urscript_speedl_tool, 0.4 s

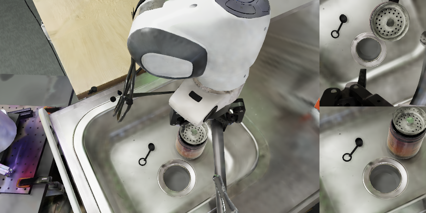R 97 513 264, 1 100 2, 100 -1 3, 87. Camera 610, 0 85 53, 100 0 0

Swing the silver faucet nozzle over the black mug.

speedl(in_tool([0.000, 0.003, 0.000, 0.00, -0.01, 0.01]), a=5)
rq_move(0)
